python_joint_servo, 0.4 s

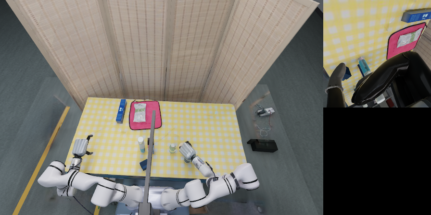R joints 24 -48 5 -129 -86 53 -77, 322 -226 220, 33 -20 -92, 53 85 0, 54, tips -16 92 127, -25 136 137, -30 87 92, -42 91 72, -59 88 68. L joints -17 -55 22 -101 77 105 -1, 297 436 273, 46 -44 -77, 88 10 47, 99, tips 11 66 139, 22 155 138, 32 82 94, 39 80 74, 53 87 60. Camera -103 -29 1418, 54 1 -84, 6 -100 3
right.servo_j([0.419, -0.843, 0.091, -2.259, -1.505, 0.929, -1.336])
right.gripper.move(0.054)
right.move_thumb(-0.016, 0.092, 0.127)
right.move_index(-0.025, 0.136, 0.137)
right.move_middle(-0.030, 0.087, 0.092)
right.move_ring(-0.042, 0.091, 0.072)
right.move_little(-0.059, 0.088, 0.068)
left.servo_j([-0.300, -0.968, 0.391, -1.758, 1.338, 1.834, -0.016])
left.gripper.move(0.099)
left.move_thumb(0.011, 0.066, 0.139)
left.move_index(0.022, 0.155, 0.138)
left.move_middle(0.032, 0.082, 0.094)
left.move_ring(0.039, 0.080, 0.074)
left.move_little(0.053, 0.087, 0.060)

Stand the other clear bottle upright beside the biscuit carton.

right.servo_j([0.346, -0.844, 0.045, -2.219, -1.674, 0.990, -1.341])
right.gripper.move(0.052)
right.move_thumb(-0.016, 0.091, 0.128)
left.gripper.move(0.103)
left.move_middle(0.032, 0.081, 0.094)
